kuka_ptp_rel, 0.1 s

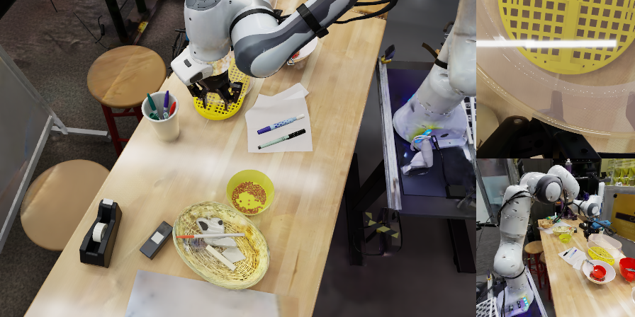R joints -16 18 26 -109 -10 125 -68, 610 88 83, -1 -1 -100, -99 12 1, 53. Camera 521 647 872, 2 -45 -89, -100 -7 1

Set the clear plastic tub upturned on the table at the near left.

PTP_REL {A1 -0.15, A2 -1.59, A3 0.47, A4 -0.56, A5 0.82, A6 -0.81, A7 -0.09}
GRIP(13.3)
